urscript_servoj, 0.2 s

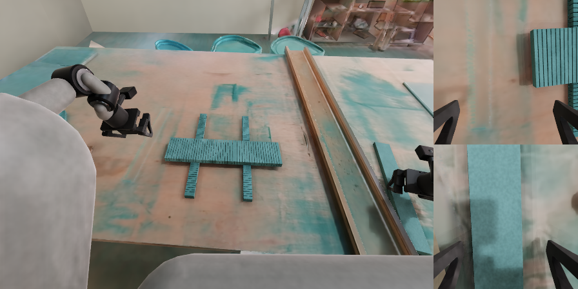R joints -41 75 -66 -76 95 23 5, 421 -512 30, 39 -12 -91, -29 -96 1, 80. L joints -35 54 -27 -89 78 66 6, 550 307 130, 32 -21 -92, -13 -97 18, 90. Torso joints 678. Base. Camera 66 58 585, 70 0 -72, 1 -100 1
servoj([-0.7127, 1.3011, -1.1522, -1.3350, 1.6524, 0.3996, 0.0854]) # right
rq_move(29) # right
servoj([-0.6186, 0.9452, -0.4629, -1.5590, 1.3694, 1.1523, 0.1001]) # left
rq_move(0) # left
set_torso([0.678])
set_base([0.000, 0.000, 0.0000])

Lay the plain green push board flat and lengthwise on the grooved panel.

servoj([-0.7043, 1.2925, -1.1482, -1.3222, 1.6473, 0.3913, 0.0821]) # right
rq_move(28) # right
set_base([0.000, 0.000, -0.0003])
